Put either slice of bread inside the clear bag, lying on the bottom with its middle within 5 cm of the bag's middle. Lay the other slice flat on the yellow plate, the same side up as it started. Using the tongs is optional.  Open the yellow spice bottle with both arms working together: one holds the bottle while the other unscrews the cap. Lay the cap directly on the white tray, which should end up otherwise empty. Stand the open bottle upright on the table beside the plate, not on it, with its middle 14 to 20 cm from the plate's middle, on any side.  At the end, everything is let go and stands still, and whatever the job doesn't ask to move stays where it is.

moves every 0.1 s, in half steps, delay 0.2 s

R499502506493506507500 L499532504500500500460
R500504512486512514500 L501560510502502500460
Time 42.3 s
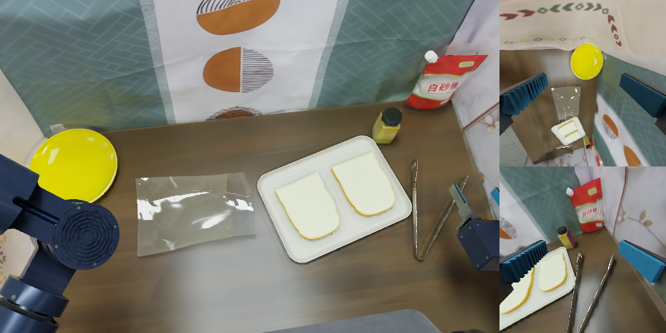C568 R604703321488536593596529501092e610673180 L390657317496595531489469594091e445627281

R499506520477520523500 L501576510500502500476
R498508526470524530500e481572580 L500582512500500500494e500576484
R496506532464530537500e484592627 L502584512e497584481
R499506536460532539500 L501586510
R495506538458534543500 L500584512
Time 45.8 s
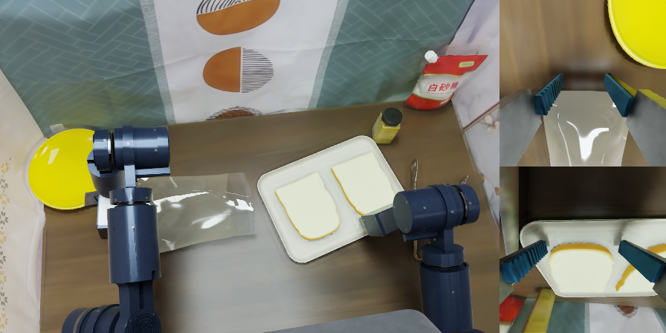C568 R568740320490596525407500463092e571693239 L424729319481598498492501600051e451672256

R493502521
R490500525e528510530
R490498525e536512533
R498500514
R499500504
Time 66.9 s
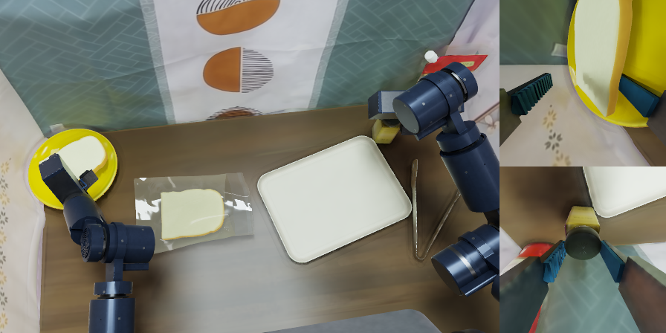C568 R576719370500594534400501500043e598682290 L392729343452559565534581452080e436695225

R499460492 L518494474
R499454492 L520488471
R499458492 L520484471
R499474496 L523474469
R500492500 L525466467
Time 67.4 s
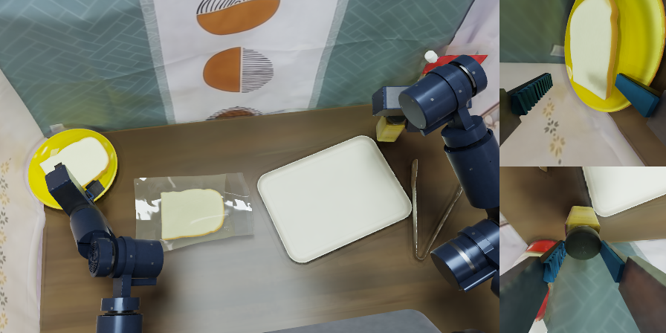C568 R576712369501594534400501500043e598680292 L397727337453559566534581452080e439695218

L515480480
L505496495
hold
hold
R474492482 L529484484
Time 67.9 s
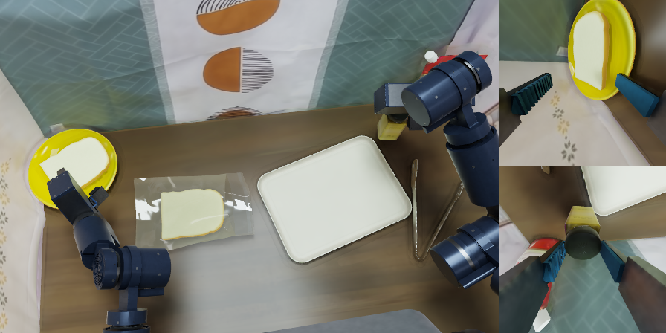C568 R576710368501594534400501500043e597679292 L401722332453559566534581453080e443693214

R450482465 L559466468
R436478455 L582456459498502502500
R429478448 L597450453497504504500e527486463
R425482445 L598466463495520520500e495502461
R425484445500496500490 L592482475493534537500
R427490447 L586494480492538543500
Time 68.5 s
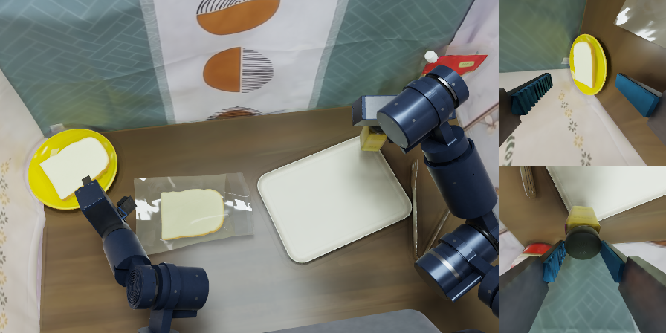C568 R562705358501594534400501500043e588679289 L420712323453558567529582450080e449690207

R425494445500496500490 L585498484492540545500
R427496445 L583498485490540545500
R427498447500496502490 L583496485490540545500e475512488
R425498445500494500490 L585498486492540545500e475514492
R425498445 L585498486492540545500
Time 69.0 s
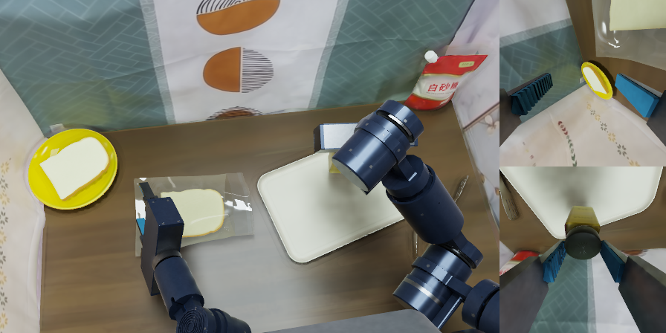C568 R542703344499594534400500497043e575679282 L443710318459546579475577442080e446692198

R425498445500496500490 L585498486490542545500
R423500445500494502490e472490482 L585498486490542543500
R432500450e481490491 L587498484492540543500
R443500458500496500490 L587498484492540545500
R469498477 L595502487492540543500
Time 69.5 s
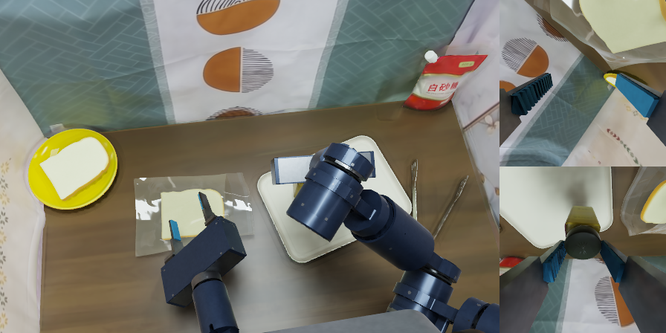C568 R522702329498594534400500494043e565677276 L466710315474539588426550456080e443693196

R491498493 L602508490492538539500e518494513
Re518496527 L612516495495530534500
Re524494534 L619524499498524526500
L619522502501520522500
L620524507501520524500
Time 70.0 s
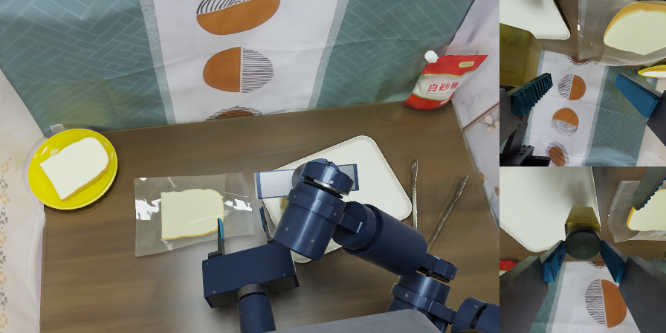C568 R516703325497594534400500492043e564676276 L493713312490539592403515483080e448691198

L582514534502514516500
Re522492533 L544504561501508508500e537474550
Re525490538 L516498571e526480548
R504500503 L504496569
L498498540
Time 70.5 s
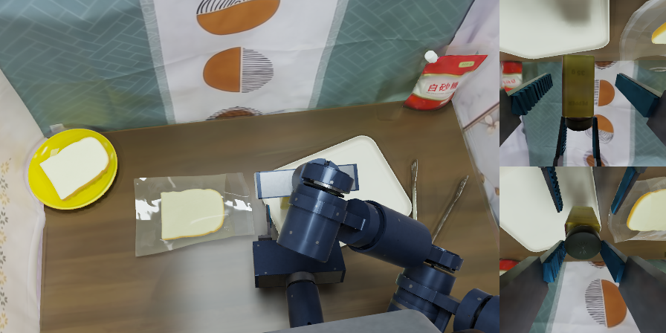C568 R516703325497594534400500492043e566675280 L515717320496537593400500496080e460684210

L498498512
hold
hold
hold
hold
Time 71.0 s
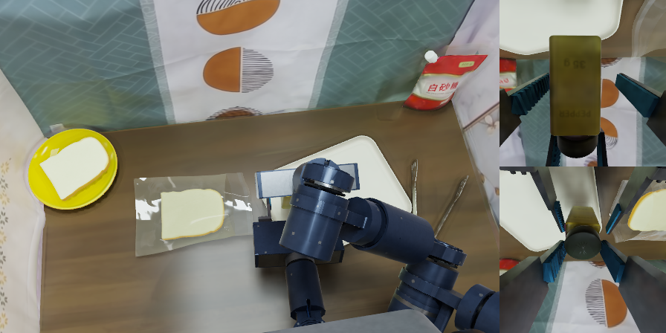C568 R517703325497594534400500492043e567675282 L515717327496537593400500496080e461683217

hold
hold
L508500499500500500482
L514500500500500500482
L508500503500500500464
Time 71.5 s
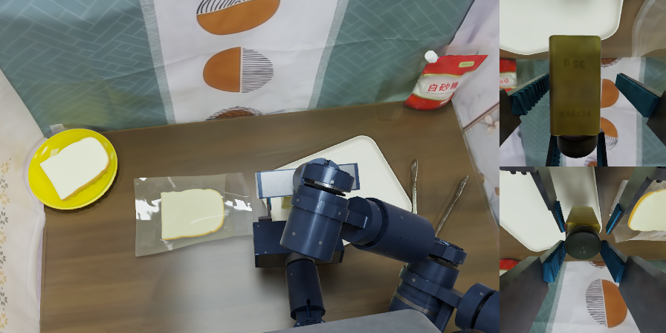C568 R517703325497594534400500492043e568674282 L515717327496537593400500496074e461683217

Re507494511 L502498502502498500468
Re507494511 L500498502502498500485
L502498502500500500489
L502500500500500500489
L500500500500500500489e503498490
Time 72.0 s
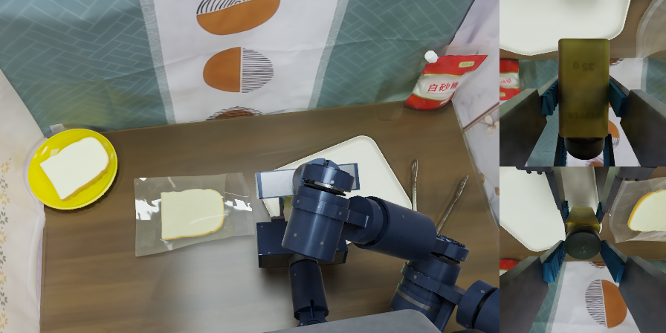C568 R517703325497594534400500492043e568674283 L517718327497537593400500496044e458685224

R500500500500500498516 Le503500496
R500500500500500500516
R500500500500498500506
hold
hold
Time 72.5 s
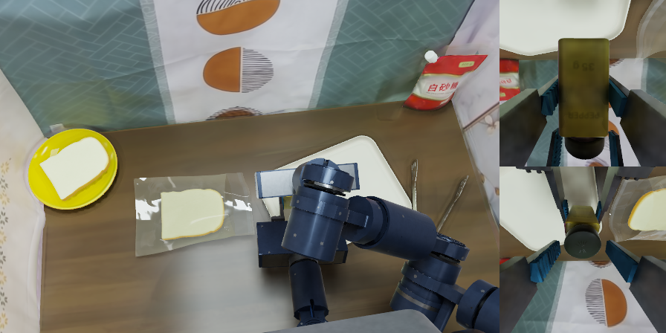C568 R517702325497594534400500492058e568674284 L517718327497538593400500496044e458685224

hold
R498500498488500498500
R500500498478500499500
R498498498468500498500
R500498498460500496500e493444550
R498496498466500499500e503448551
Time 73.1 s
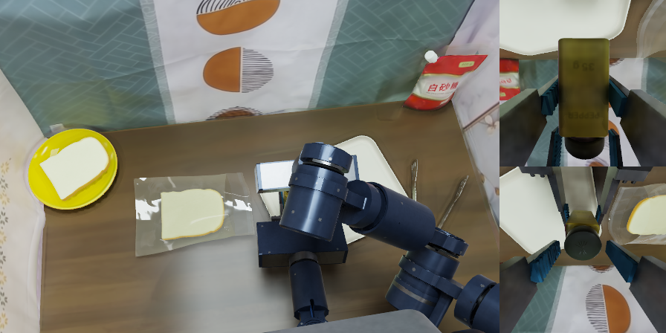C568 R517703325499597523400500492058e567670286 L517718327497537593400500496044e458685224

R500494500474500498500
R500498500486500498500
hold
hold
hold
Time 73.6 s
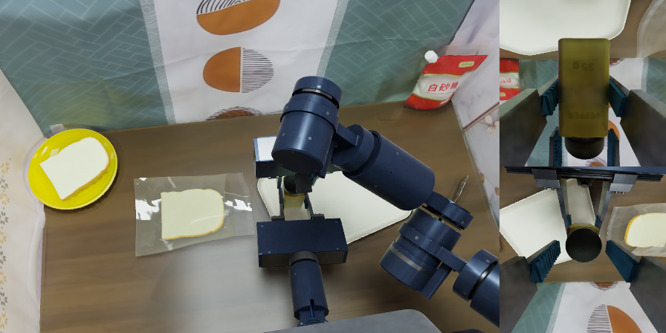C568 R517702325501600500400501492058e566661294 L517718327497537593400500496044e458685224

R500504498
R499510496
R500506498500500500474
R500502500500500500474e509498507
R500500500500500500489e509498507
R502500500500500500490
R500500500500500500490
